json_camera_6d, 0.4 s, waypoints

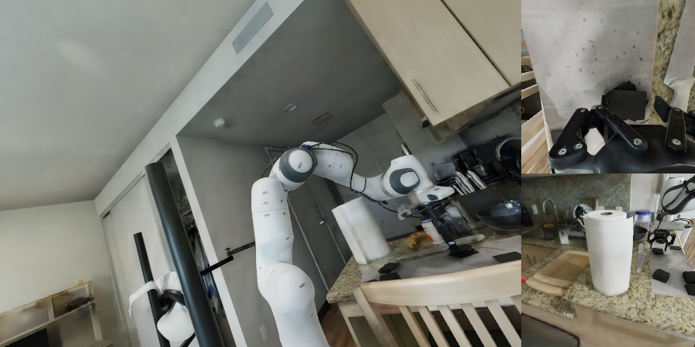R 661 251 732, 38 90 -20, 54 -5 84, 74. Camera 346, -38 -90 22
{"arm": {"position": [0.661, 0.251, 0.732], "rotation": [-0.749, 0.425, 0.508, 0.542, -0.048, 0.839], "gripper": 0.074}}

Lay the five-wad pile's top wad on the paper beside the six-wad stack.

{"arm": {"position": [0.669, 0.251, 0.723], "rotation": [-0.735, 0.435, 0.521, 0.565, -0.032, 0.824], "gripper": 0.073}}
